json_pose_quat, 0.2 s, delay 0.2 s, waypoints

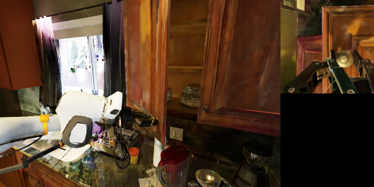R 530 153 597, 94 7 -34, -8 100 0, 31. Camera 337 -331 835, 27 94 -23, 96 -27 0
{"arm": {"position": [0.530, 0.153, 0.597], "rotation": [0.573, -0.034, 0.819, 0.022], "gripper": 0.031}}

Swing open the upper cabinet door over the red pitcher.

{"arm": {"position": [0.447, 0.161, 0.596], "rotation": [0.574, 0.008, 0.819, -0.007], "gripper": 0.000}}
